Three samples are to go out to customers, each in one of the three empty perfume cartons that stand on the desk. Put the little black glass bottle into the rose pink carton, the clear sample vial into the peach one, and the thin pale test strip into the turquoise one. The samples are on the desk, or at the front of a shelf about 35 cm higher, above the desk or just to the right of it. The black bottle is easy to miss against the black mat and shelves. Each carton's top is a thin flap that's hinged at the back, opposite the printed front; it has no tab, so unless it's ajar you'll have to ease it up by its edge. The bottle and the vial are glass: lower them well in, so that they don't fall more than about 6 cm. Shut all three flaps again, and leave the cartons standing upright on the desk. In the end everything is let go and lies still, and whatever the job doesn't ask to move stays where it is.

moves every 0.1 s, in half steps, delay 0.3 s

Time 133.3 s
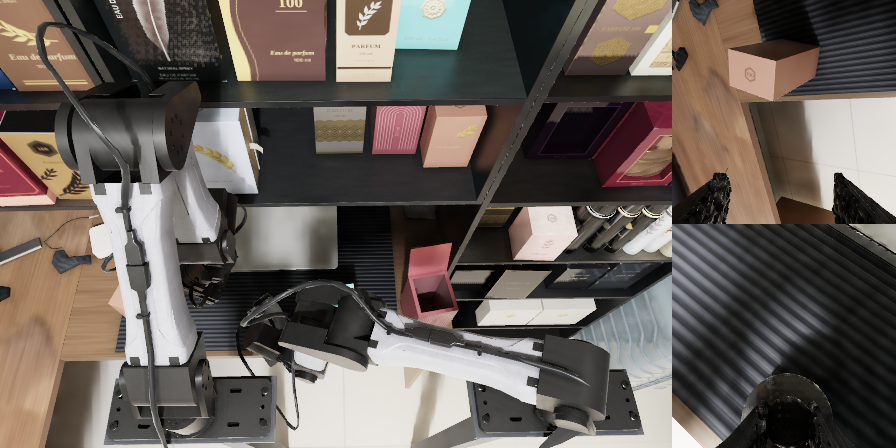C562 R464767332462576552580499560026 L432702333449585511582552478053

hold
R498498500
R496496500
R496496500
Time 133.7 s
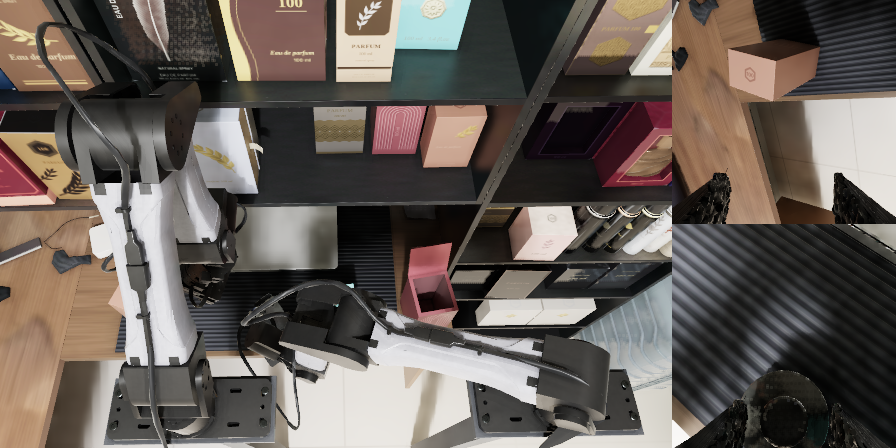C562 R465767332462577552580499560043 L432702333449585511582552478053

R498496500
R498496500
hold
R498498500
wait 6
R492476500502498502500
R486454497502498504500
R494428494502502502500
R480392499506504508500
R457394510509504514500
R455388516511506515500
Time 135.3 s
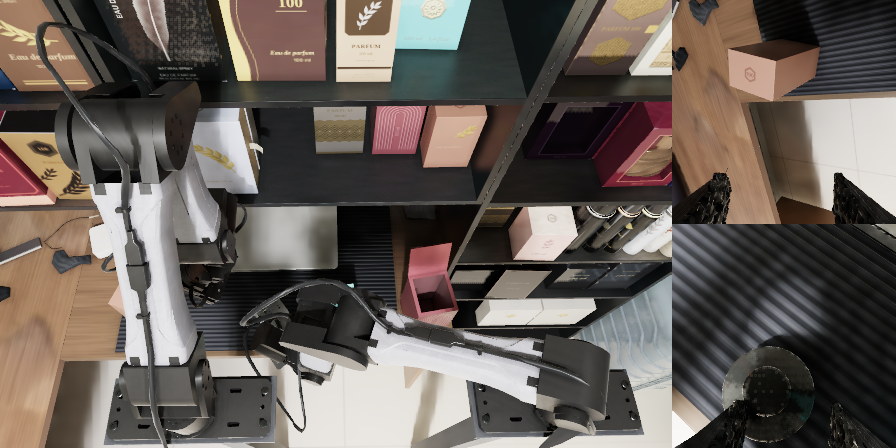C562 R470768330465579551580496560043 L432702333449585511582552478053

R475392515514510511500
R501388512514514503500
R491410516514512503500
R491406520516514505500
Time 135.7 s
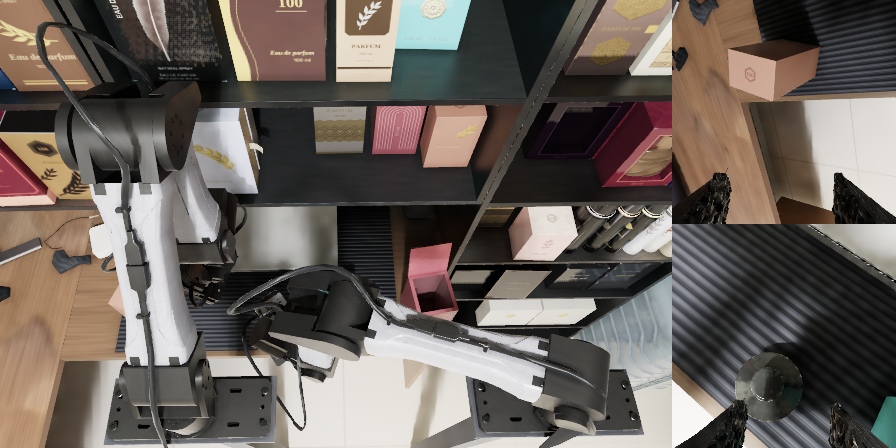C562 R470758330464578551581498559043 L432702333449585511582552478053

R503402518514516505500
R519396517514518501500
R525396519514522503500 L506508500502500496500
R531398524514524505500 L514518501504500494500
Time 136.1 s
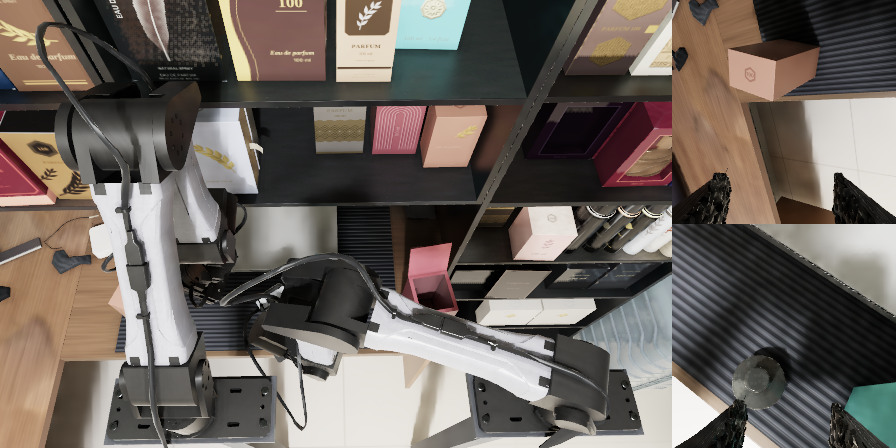C562 R473747330467577554583496555043 L432702333449585511582552478053

R539408522512526505500 L518524499504500492500
R553422523510528504500 L534548494507500486500
R559428525508530506500 L549566490507500480500
R569432527508534506500 L562578493509502476500
